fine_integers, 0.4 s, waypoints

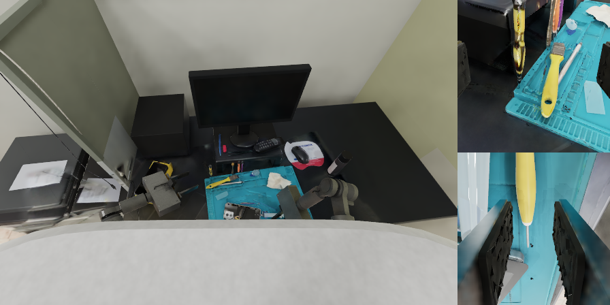R 294 -203 36, -9 36 -93, -98 -21 1, 21. L 441 164 135, 54 -78 -32, -82 -57 1, 69. Base. Camera 63 0 909, 56 0 -83, 0 -100 0
29420,-20281,3590,-22395,18097,4444,2101,44129,16351,13485,19400,-10055,13924,6940,0,0,0

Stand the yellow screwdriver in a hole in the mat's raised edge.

29788,-20188,2098,-22347,18127,4401,2132,44122,16327,13469,19388,-10080,13946,7033,2,-2,6
